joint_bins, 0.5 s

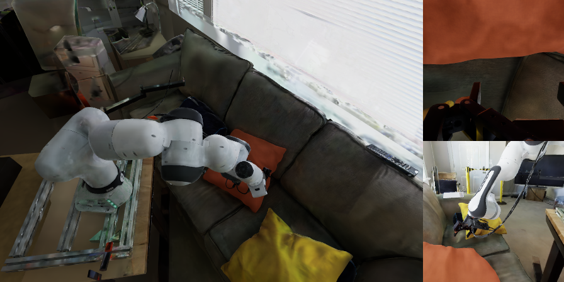R joints -18 72 26 -97 20 194 9, 696 50 353, 47 21 -86, 57 67 47, 88. Camera 363 -429 1353, 6 62 -78, 99 -10 0

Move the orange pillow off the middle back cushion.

148 165 118 188 129 109 132 254
